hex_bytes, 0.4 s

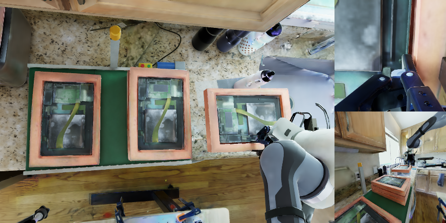R 488 690 -13, 1 100 1, 5 1 -100, 25. Camera 934, 24 96 13, 97 -24 0

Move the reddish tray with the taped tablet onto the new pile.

58D81A7E08087FE968FFF
